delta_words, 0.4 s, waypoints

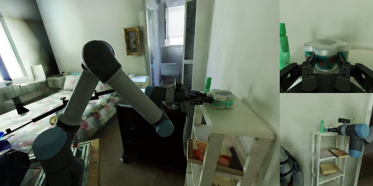R 298 279 555, 97 9 -24, -25 0 -97, 45. Camera 562, -3 37 93, 100 9 0

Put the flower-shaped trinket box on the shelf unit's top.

R right 3 down 9 tipaway 0 close 40
